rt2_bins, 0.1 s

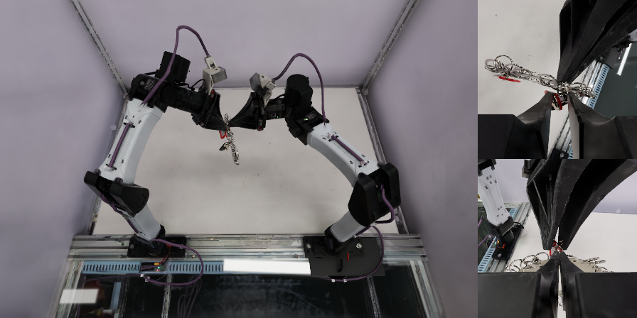R 285 34 348, -13 99 -1, 99 13 -1, 2. L 281 64 343, 11 -82 -57, -79 -42 44, 19. Camera -178 8 951, 49 1 -87, 0 -100 -1

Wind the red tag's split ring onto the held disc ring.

0 128 128 128 128 128 128 255 128 128 128 128 128 128 207
